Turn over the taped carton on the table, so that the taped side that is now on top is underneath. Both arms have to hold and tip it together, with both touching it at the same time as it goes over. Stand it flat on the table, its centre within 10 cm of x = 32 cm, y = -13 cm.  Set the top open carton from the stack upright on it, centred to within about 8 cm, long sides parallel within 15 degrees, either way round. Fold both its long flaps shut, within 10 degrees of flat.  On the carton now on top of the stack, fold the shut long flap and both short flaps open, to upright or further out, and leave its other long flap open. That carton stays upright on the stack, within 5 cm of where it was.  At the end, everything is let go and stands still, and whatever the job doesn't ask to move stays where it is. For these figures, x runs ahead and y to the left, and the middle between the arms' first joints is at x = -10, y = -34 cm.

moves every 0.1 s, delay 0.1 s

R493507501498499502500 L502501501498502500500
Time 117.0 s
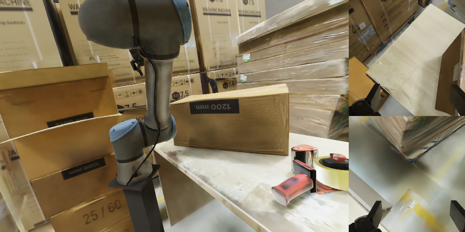C511 R715484390518588544593499464087 L467479491518586548592502462087

R487514501496498505500 L505502503497505500500
R471530502492495511500 L507503504495508500500
R460541502489494515500 L508504505495509500500
R448549498485493519500 L512506507493512499500
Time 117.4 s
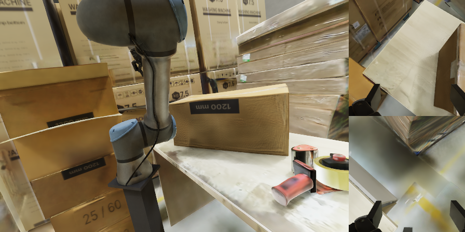C511 R709491390508592538594505467087 L469480491521588543590500456087

R444549495484493521500 L516508509491515499500
R440546490482494523500 L518511510489518499500
R438544487482495524500 L518512509489518499500
R435538483480496525500 L518514509488519498500
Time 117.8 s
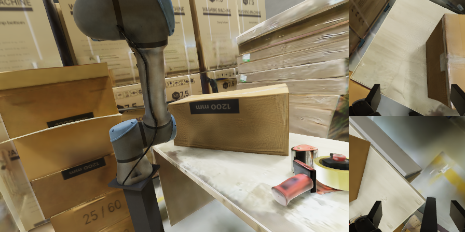C511 R688508388480596518593525472087 L474483494529592528580493440087

R434534480479497526500 L519515509488519498500
R434526478477499527500 L520518510488520497500
R435522478476501528500 L519519509489519496500
R438513480475504528500 L519520509488519495500
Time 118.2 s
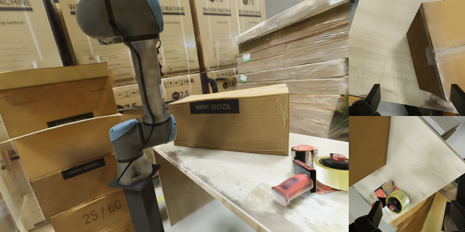C511 R664520381448585492581546465087 L481489498536593506562480424087

R441508482474505527500 L519521509488519496500
R446501486474508526500 L519524509488519495500
R450499490474509525500 L518526508489518494500
R456495498474511524500 L517527507488518493500
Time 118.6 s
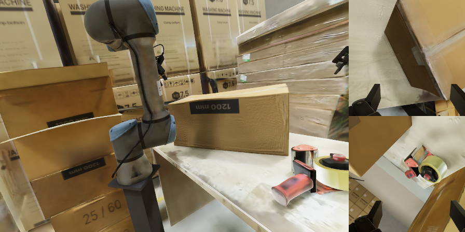C511 R640522374419552473556556439087 L489498501541589479538463415087

R459494503473512523500 L517528507488518493500
R465494511473515521500 L517530506487517491500
R469495515472516520500 L516533506487516490500
R477499523473518518500 L515535505487515489500
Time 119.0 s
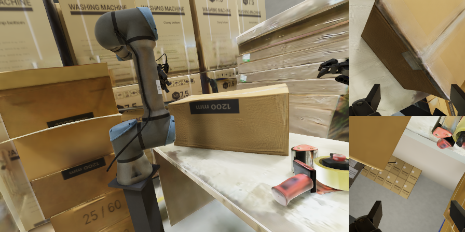C511 R627520377404518477529542414087 L495509503543579456515446417087

R481503527472519517500 L514536505487515490500
R488510532472521515500 L514538503487514489500
R491515536472522513500 L513539503486513488500
R498525540473523510500 L511539501487511487500
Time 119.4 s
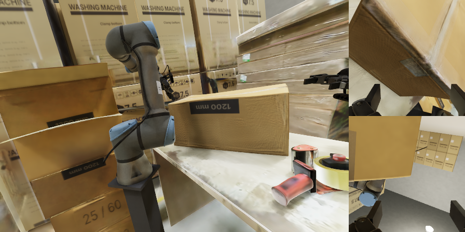C511 R621523388400494501498512401087 L500523504543564436492433427087

R502531540473523509500 L509537501488510487500
R510541538473524507500 L508535500489508488500
R514546536474525504500 L506534500489507489500
R518549529476523502500 L505527500491505491500
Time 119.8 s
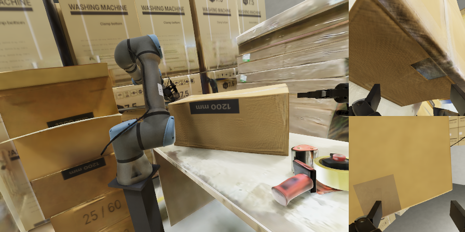C511 R623534401405489530473481406087 L503535504544549424475426438087

R518547524479521500500 L503521500494503493500
R515535515485514500500 L502514500496502495500
R511525510490510500500 L501512499496502496500
R505511504496504500500 L501507500497501498500
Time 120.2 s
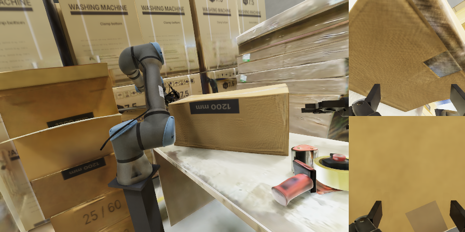C511 R629549409415498553452460422087 L504542504544539419466424445087

R502505501 L501503500
hold
hold
hold
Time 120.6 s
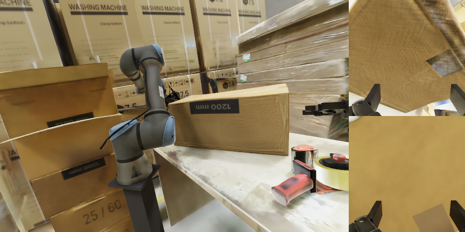C511 R630551410417500555450458424087 L504543504544536418465423447087

R497502502 L499505497
R493504505 L499509493
R485510511 L498520484
R479514515 L497526478
R477513515 L499530474501500499500
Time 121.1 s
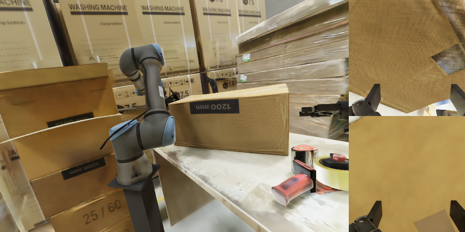C511 R627553412416500555450458424087 L504548500544536418465423447087

R480508514 L501527474
R485503510 L505516481
R488502509 L508507486
R493501505 L508501493
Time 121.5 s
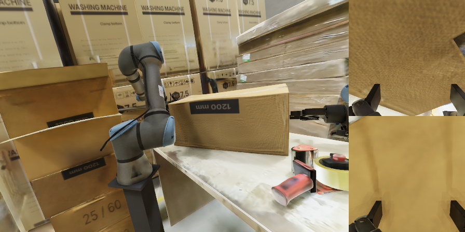C511 R620556416416500555450458424087 L505557492544536418464423446087

R495501504 L506501495
R498500502 L502500499
hold
hold
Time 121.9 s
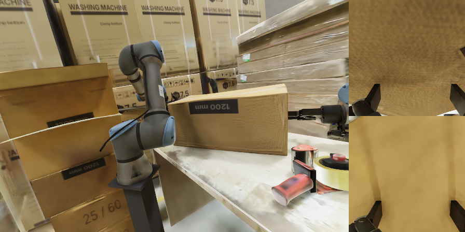C511 R618556418416500555450458424087 L507557490544536418464424446087

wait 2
L501499499
R499500500
R499500501 L502500499
L502500499
R499500501 L502500499
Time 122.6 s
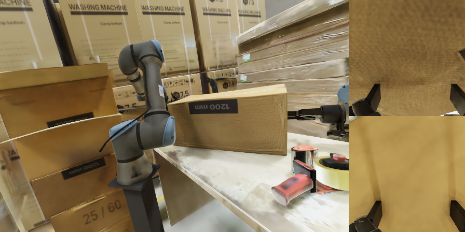C511 R618556418417500555450458424087 L507557490544537418464424446087

L502500498
R498501500 L502500499
R499501500
R499500501 L501500499
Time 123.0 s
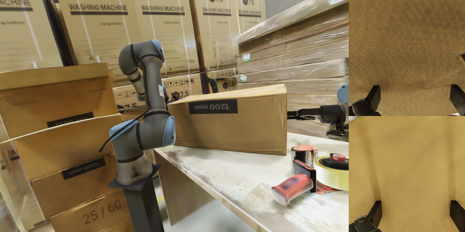C511 R617556418417500555450458424087 L507557489544537418464424446087

R499500501 L502500499
L502500499
L502500499
hold
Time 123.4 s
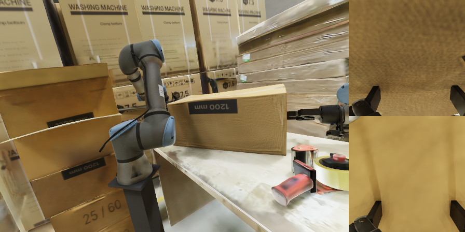C511 R617556418417500555450458424087 L508557489544537418464424446088

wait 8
L502500499
R498500501 L502500499
R498500501 L502500499
R498500501 L502500499
L502500499
L502500499
L502500499
L502500499
L502500499
L502500499
L502500499
L502500499
L502500499
L502500499
L502500499
L502500499
R501487501 L503487499
R502474503 L504474499499498499500
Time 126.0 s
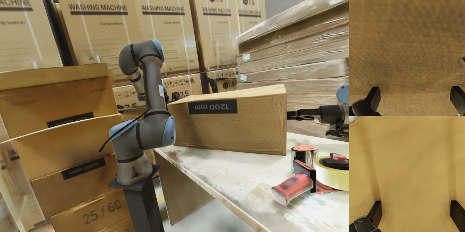C511 R617556418417500555450458425087 L508556489544537418464424446088

R508465507501498500500 L509466500498494497500
R513466511 L512468501497490495500
R518470514501497500500 L516471501495487493500
R519472515501497501500 L516473500494486492500
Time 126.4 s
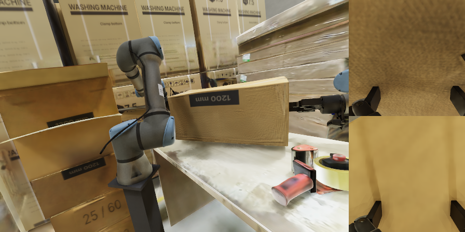C511 R621546421416501554451458424087 L511546489552533422466424445088

R520475516501496501500 L517477501494485491500
R520477515501496500500 L517479501494484490500
R517484513 L515484501495486491500
R513489511500498500500 L513488501496488493500
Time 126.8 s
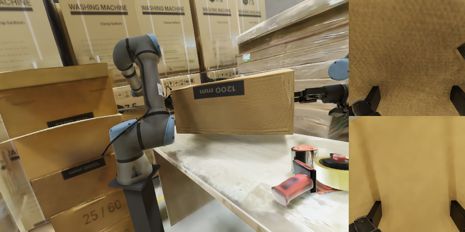C511 R629536427413500550455458421088 L517537490571519433468424444088

R511492509 L510491501497491495500
R509492508500498500500 L509492500497492495500
R509493507 L509493500497492495500
R510494508501498500500 L510494500496491494500
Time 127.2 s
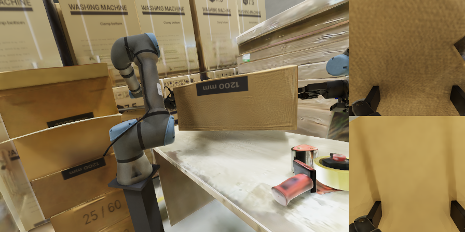C511 R633534429412500548456457421088 L520535491579513440469424443088

R512494509501498500500 L511494501496490494500
R508496507 L507496500497493496500
R507497507 L507497500497493496500
R508497507500498500500 L508497500497492494500
